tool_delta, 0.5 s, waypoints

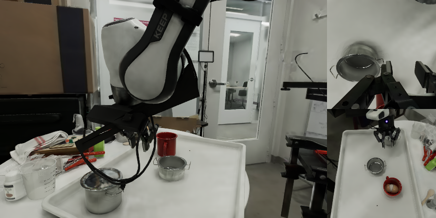R -70 210 517, 6 93 37, -92 -9 38, 40. Camera 331, 0 18 98, 100 -1 0

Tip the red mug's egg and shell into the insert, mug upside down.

R402468550492460468501
